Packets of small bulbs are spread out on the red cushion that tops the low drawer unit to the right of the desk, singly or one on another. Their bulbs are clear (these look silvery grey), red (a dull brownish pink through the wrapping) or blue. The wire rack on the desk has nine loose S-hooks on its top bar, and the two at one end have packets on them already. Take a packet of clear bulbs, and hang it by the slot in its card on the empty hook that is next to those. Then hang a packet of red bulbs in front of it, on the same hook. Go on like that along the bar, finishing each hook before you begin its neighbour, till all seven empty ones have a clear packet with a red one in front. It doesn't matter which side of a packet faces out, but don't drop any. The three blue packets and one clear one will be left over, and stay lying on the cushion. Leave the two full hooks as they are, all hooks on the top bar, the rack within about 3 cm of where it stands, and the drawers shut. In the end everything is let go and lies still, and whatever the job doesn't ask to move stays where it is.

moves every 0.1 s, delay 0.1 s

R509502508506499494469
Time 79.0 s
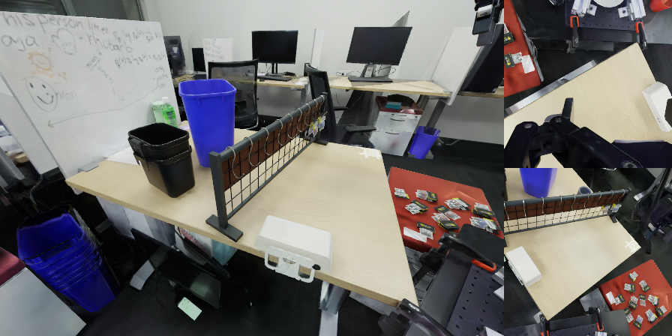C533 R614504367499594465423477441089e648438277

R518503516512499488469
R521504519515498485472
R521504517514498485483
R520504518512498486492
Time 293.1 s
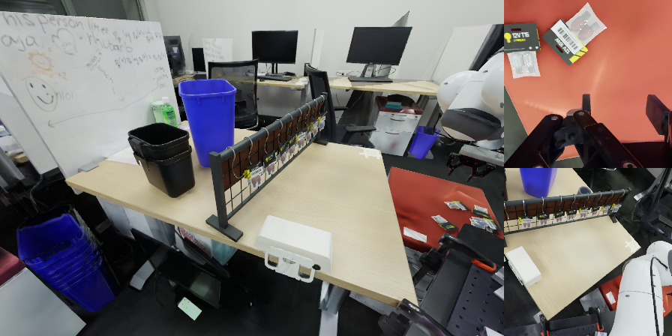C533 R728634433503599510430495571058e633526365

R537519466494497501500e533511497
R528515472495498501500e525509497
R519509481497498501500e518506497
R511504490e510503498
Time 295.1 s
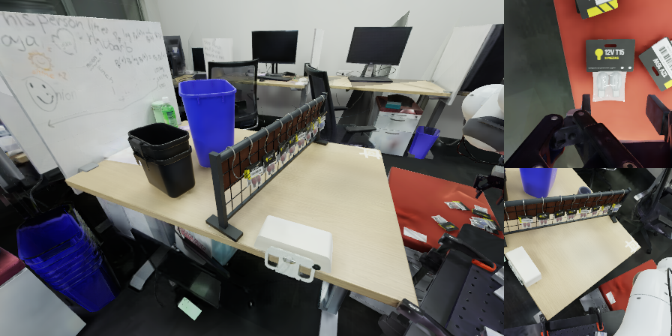C533 R747649410500600499426501567058e650532363

R503513498
R501513500
R499514503e511498498
R502510501e514493498
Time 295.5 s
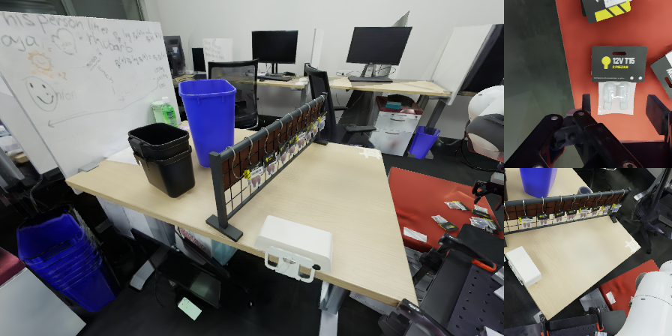C533 R747655408500600499425501566058e654533362

R503505502
R502504502
R499509501
R500508502e508498498
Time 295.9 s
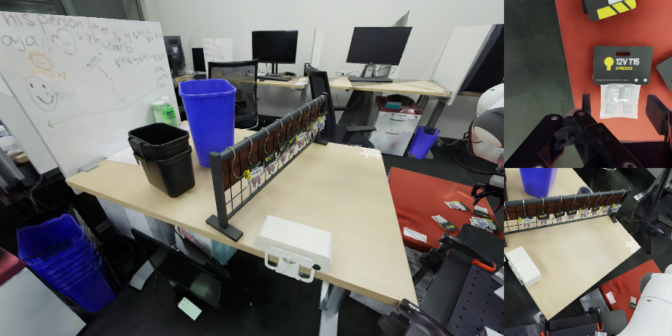C533 R748657409499600499425500566058e658531361

R502505501e511494498
R502504502
R502502501501500500467
R499503501501500500468
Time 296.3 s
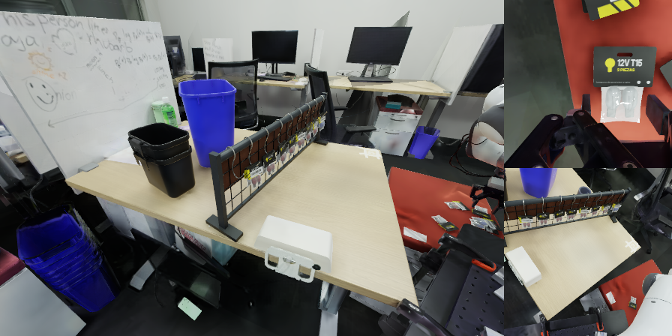C533 R748659409500600499425500566058e660530360

R500502502501500500471
R501501500500500500481e505496499
R501501500500500500489e505496499
R501501500500500500489
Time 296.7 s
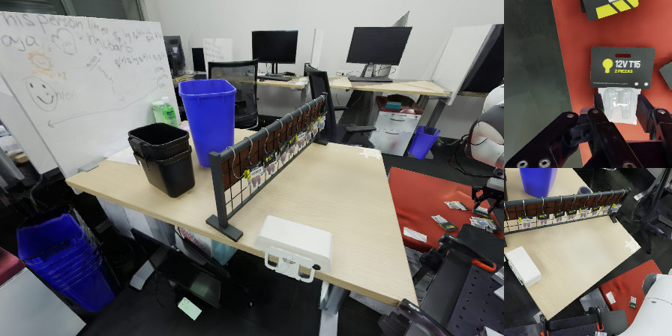C533 R748660409500600499425500566037e661530360

R501501500501500500489
hold
hold
hold
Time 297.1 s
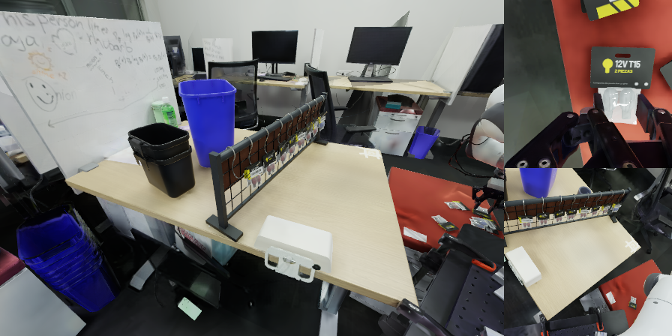C533 R748660409499600500425500566037e661530360

hold
R499491500
R497482499
R490468494500502496490
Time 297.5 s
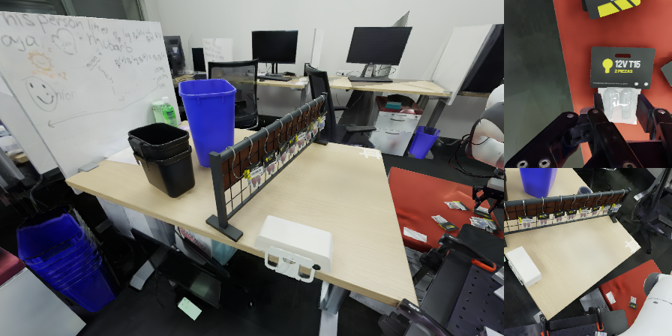C533 R748659409500600500425500566037e660528361

R485461490501505492490
R475457484502508487490
R469455481502509485490
R467454478503509485490e439455497
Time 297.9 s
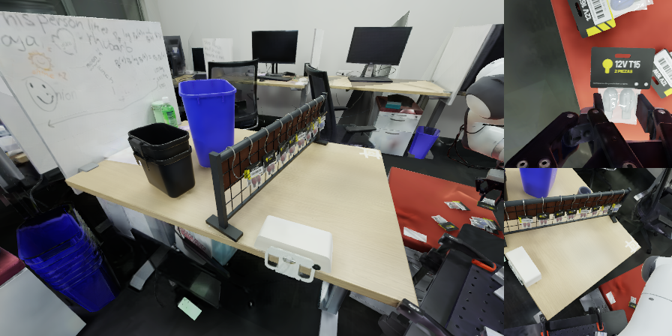C533 R744646407511599502430506571037e648516364

R466456478504509485490e442460491
R467459476505509485490
R466461476505509485490
R464461477506508485490
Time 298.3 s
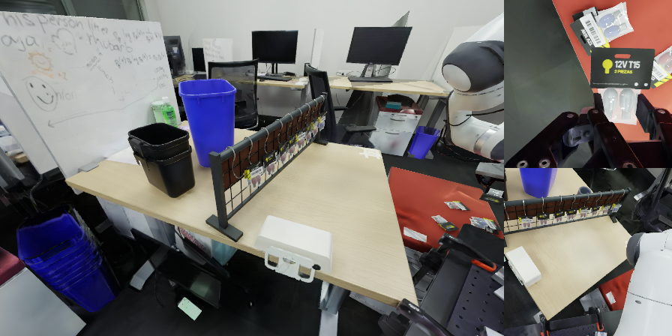C533 R730626397537593504445518582037e621500361

R463461477506508486490
R464462476506508486490
R464463477507508486490
R469470480506506488490
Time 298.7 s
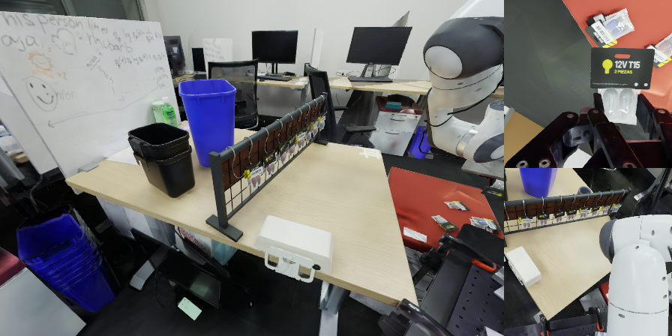C533 R718611390555583506458521588037e602492352

R474478483504505491490
R489489491502503496490
R498498496
R502503500
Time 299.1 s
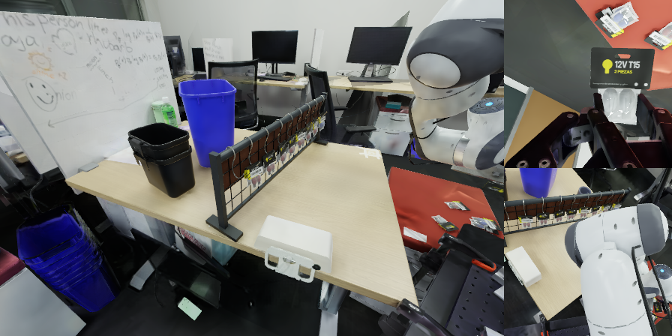C533 R707601384567573508467520592037e584493340

R503501501
R498501501
R496502499
R498501499
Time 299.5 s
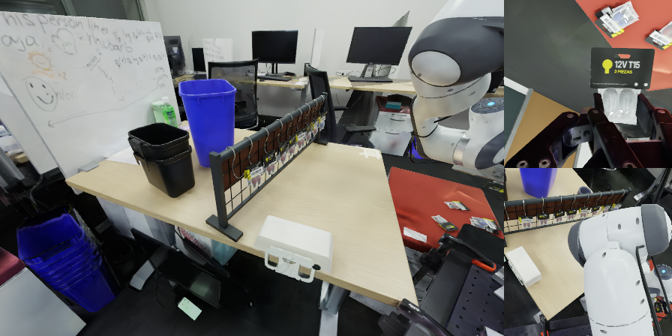C533 R708601384567574508467520592037e586492341

hold
hold
hold
hold
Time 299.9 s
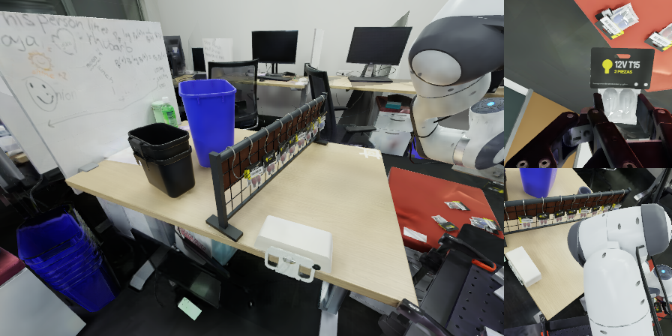C533 R708601384567574508467520592037e585492341

hold
R496500503501500501490e499498498
R483498513505500502490e495495492
R464496525511501505490e488490483
R443493535516501507490e480486472
R425491539519501511490e477483463
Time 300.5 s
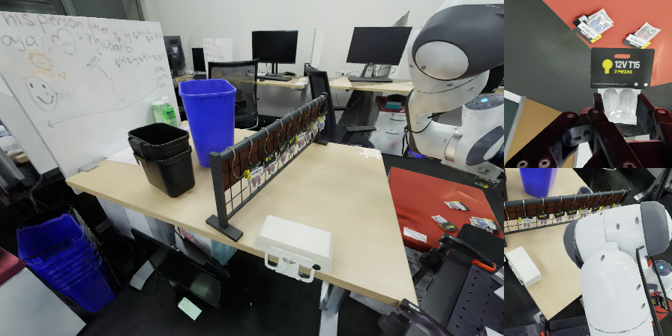C533 R698601392563576515468508594037e583489337

R409490540521502514490e477480456
R393488538522503519490e479477450
R379486529522504523490e483475444
R368485517520505527490e488475440
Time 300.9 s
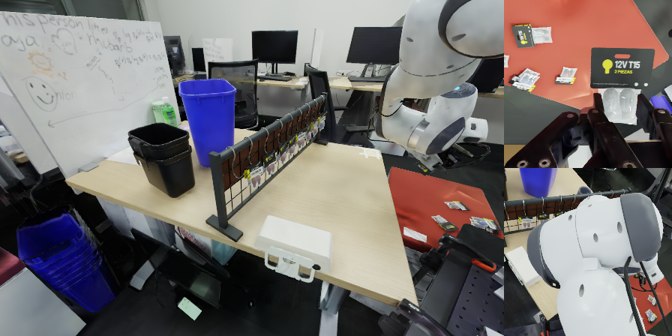C533 R658596409545581538474471592037e575480319

R361484503517506531490e495474438
R357483487513506534490e502475439
R357482471508506535490e509475441
R362481454503506536490e515475445
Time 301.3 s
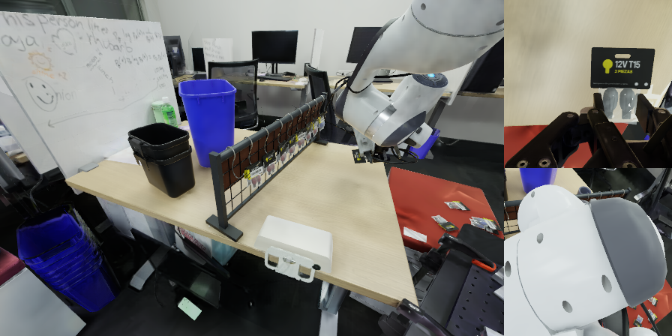C533 R598590409510583554504445584037e573469294

R371481441498506535490e520477450
R382481430494505533490e524479457
R396481424490505530490e526481464
R411482420488505527490e526483470
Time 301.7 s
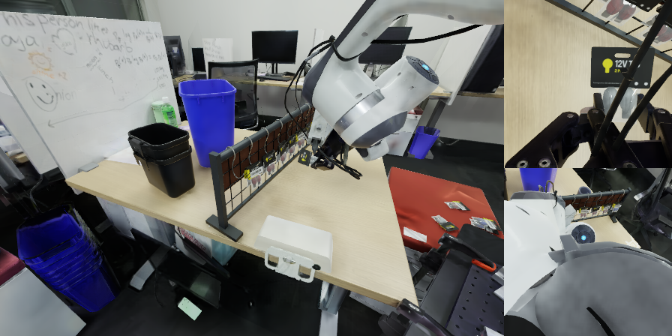C533 R544582384472581551536460584037e582459275

R428483423486504523490e525486476
R443485429486503519490e522488482
R458487441488503514490e518491488
R473492456491502510490e513494493
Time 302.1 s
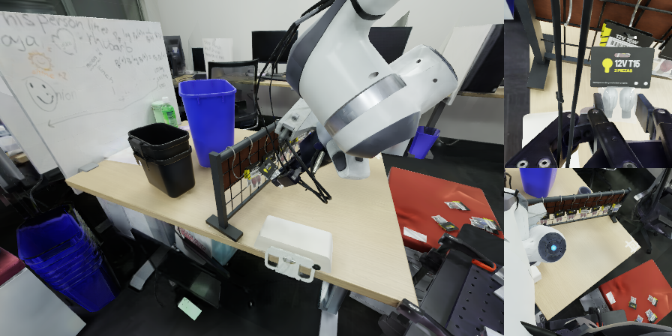C533 R514575354449577537549491586037e591453266

R485495475495501505490e507497496
R496498492e502499499
hold
hold
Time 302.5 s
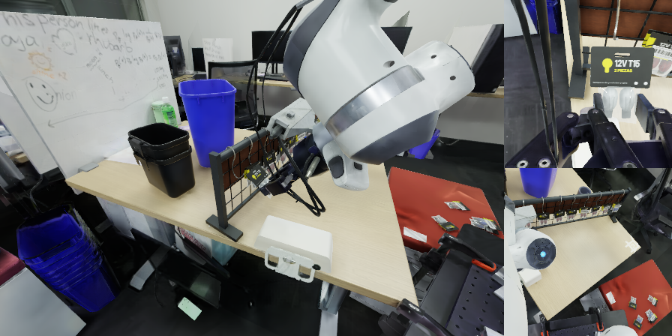C533 R508573345444576533551500586037e594452264

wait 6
R492499503
R484498507
R484500509
R491504508
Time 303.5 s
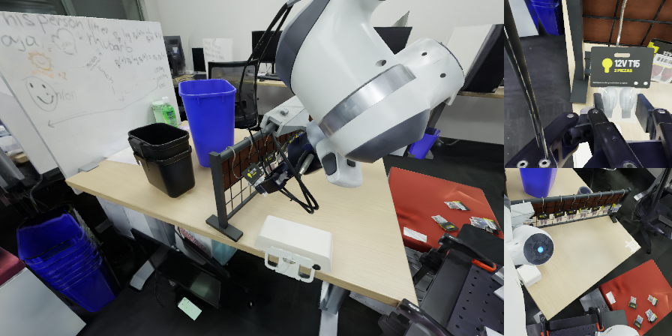C533 R505573345444576533551500586037e593452265

R496508503
R495508502
R496508504
R496508504
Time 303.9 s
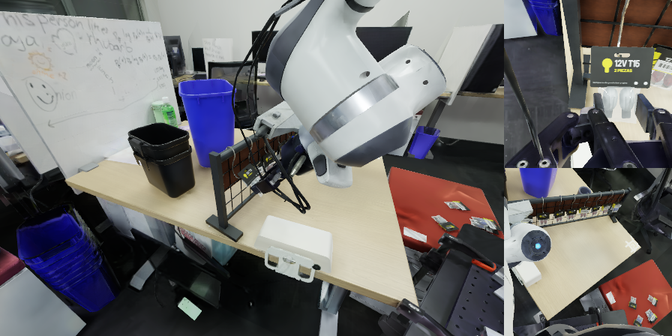C533 R503575347444576533551500586037e590455265

R495507503
R495507503
R495508503500501501490
R495509505501501502490
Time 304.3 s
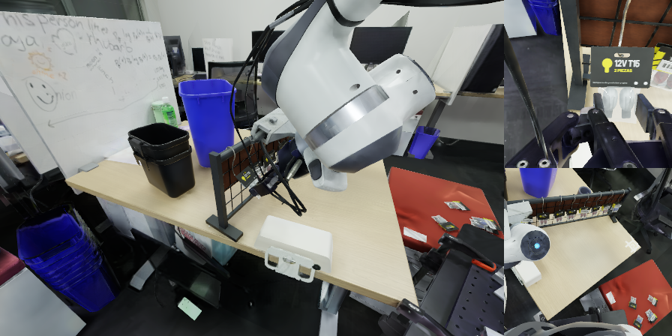C533 R502577348444576533551500586037e587457263

R494509505
R494508505502500502490
R494506504502500503490
R496504503
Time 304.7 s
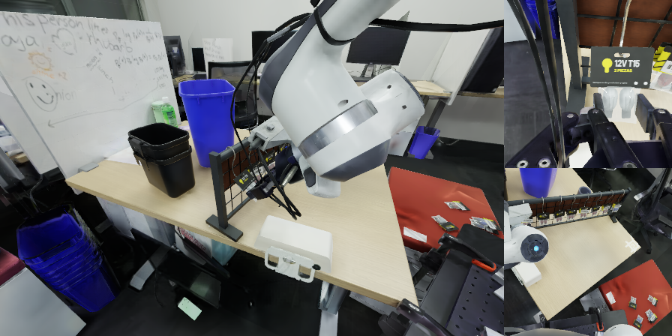C533 R500580350443574534551500586037e583461261

R496504503
R495503504501500501490
R493504506501500502490
R495505504
